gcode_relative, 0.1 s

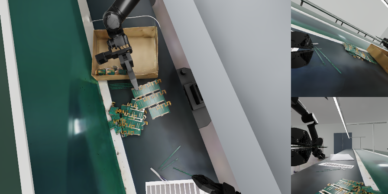R 347 -48 168, -6 100 0, 0 0 -100, 3. L 214 414 71, 70 -64 -30, -54 -22 -81, 1. Camera 356 117 766, -6 -19 -98, -95 30 0

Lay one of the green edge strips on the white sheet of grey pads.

T1 G91 G1 X0.0 Y0.0 Z0.0 A0.0 B0.0 C0.0 S0.5
T2 G91 G1 X-2.1 Y0.7 Z-8.0 A-0.1 B0.3 C0.1 S0.0
